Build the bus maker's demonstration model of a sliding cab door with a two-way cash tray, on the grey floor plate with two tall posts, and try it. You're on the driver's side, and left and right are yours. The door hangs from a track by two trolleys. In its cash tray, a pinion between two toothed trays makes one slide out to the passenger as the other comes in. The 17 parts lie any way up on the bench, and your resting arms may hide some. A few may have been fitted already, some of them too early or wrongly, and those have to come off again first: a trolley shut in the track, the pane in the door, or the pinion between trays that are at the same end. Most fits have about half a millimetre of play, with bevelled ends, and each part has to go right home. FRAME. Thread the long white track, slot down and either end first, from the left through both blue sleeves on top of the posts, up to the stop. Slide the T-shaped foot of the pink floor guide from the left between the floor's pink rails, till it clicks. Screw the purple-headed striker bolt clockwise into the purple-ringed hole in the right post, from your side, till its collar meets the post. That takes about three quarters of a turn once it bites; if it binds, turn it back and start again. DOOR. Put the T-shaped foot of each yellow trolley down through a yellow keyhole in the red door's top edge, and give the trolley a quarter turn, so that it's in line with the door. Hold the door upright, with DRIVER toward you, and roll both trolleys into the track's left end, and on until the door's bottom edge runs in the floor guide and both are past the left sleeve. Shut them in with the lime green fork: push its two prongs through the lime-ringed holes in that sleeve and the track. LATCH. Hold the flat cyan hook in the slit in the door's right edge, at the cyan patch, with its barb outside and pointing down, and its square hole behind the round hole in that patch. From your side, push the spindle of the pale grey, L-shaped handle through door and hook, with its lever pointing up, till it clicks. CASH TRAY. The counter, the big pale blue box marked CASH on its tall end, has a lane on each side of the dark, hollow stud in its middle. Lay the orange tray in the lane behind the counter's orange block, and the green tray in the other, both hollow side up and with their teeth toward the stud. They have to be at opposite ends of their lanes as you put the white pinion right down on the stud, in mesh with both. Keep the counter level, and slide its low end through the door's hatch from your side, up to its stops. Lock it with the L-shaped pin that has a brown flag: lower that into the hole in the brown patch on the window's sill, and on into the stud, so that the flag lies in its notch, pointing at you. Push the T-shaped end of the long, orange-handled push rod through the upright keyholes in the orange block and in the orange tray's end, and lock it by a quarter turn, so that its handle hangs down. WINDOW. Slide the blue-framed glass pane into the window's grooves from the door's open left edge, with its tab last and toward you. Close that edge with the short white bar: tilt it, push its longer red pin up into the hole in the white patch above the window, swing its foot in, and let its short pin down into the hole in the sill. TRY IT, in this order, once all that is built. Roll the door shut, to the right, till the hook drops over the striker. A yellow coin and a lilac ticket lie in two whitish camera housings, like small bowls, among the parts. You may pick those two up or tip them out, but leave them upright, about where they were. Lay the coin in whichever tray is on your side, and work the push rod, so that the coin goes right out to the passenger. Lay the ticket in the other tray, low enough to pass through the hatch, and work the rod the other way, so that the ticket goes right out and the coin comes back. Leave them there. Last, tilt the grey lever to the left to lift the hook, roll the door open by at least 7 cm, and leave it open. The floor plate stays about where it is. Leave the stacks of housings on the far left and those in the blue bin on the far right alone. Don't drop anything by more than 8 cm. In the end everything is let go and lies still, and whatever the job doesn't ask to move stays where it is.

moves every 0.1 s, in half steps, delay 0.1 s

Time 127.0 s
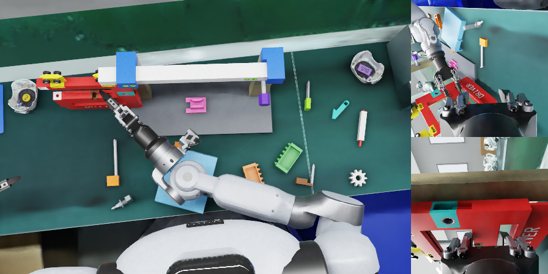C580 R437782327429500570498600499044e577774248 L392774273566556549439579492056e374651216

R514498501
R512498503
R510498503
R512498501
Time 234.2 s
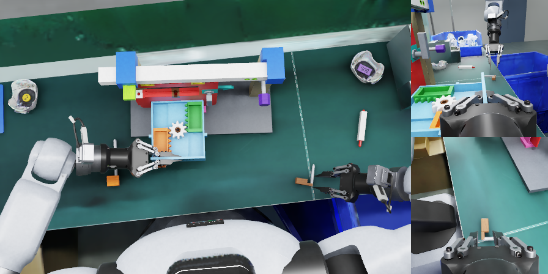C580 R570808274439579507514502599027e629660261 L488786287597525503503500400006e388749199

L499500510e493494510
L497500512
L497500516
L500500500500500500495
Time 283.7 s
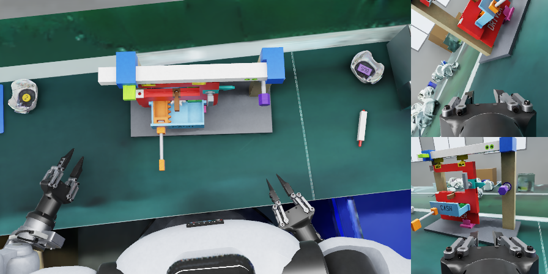C580 R539784276454523586589506546026e641706218 L417801292530534589547576455037e365693208

L406500522473454482500
L402500523473454480500
L398498525475454478500
L394498527480456475500
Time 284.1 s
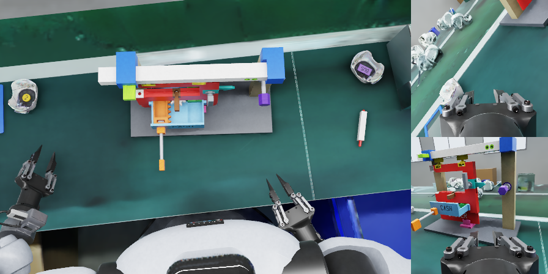C580 R539784276454523586589506546026e641706218 L393804296503553585574556463037e366684200

L390500528482458471500e505472484
L386500528484458469500e505478490
L390502524486460467500
L396502521491462463500
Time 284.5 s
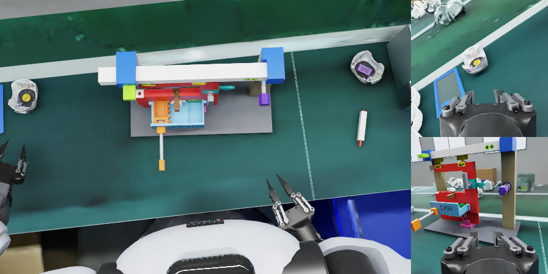C580 R539784276454523586589506546026e641706218 L373806299493565576594530483037e367680197

L398500523495462462500
L415500518496468468500
L433498515498476474500
L457498511499486482500
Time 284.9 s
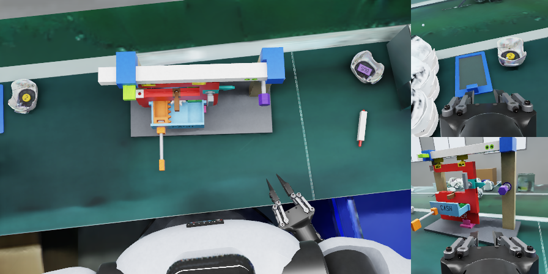C580 R539784276454523586589506546026e641706218 L357807302494570571600504504037e367680196

L469498508501490490500
L486500505500494494500
L496500504
hold
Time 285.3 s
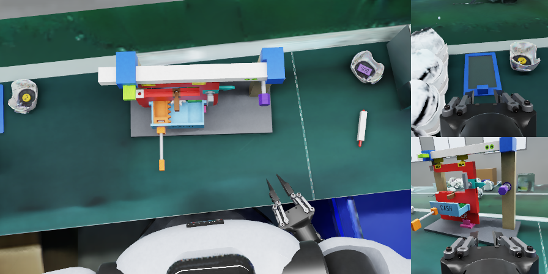C580 R539784276454523586589506546026e641706218 L353807303494570571600500509037e367682197

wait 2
L497514510
L497526518
L499528516
L495522510
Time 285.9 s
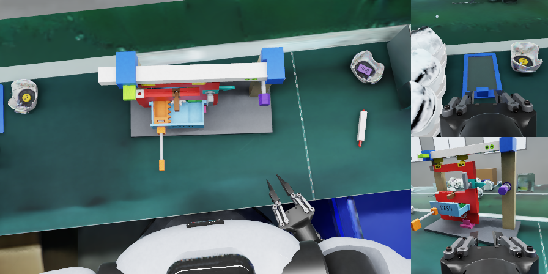C580 R539784276454523586589506546026e641706218 L353810307494570571600499509037e366684199

L495520508
L496516506
L498514504
L496512504
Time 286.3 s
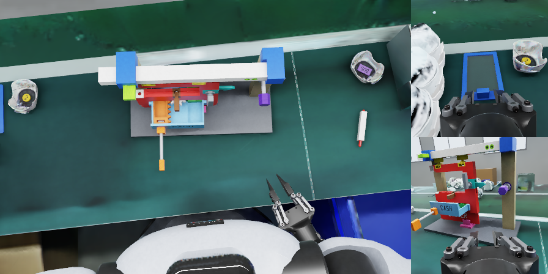C580 R539784276454523586589506546026e641706218 L353813309494570571600499509037e365687202

L498512506
L498512504
L498510502
L498508500
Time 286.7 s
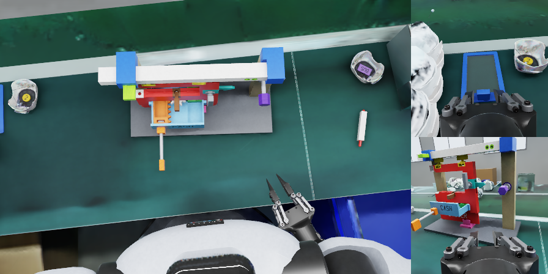C580 R539784276454523586589506546026e641706218 L353814310494570571600499509037e365688203

L498506498
L500504496
L498504496498500502463
L498504496498500502463
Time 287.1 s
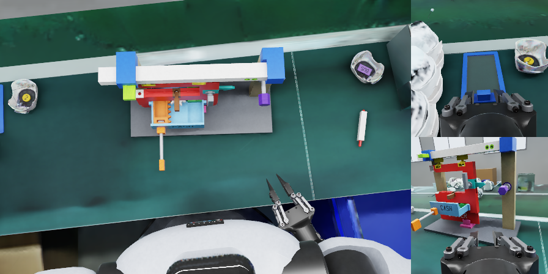C580 R539784276454523586589506546026e641706218 L352815310494570571600500509026e365689204

L502502498500502500475
L502502498500502500477
L500502498500500500477
L500500498500500500477
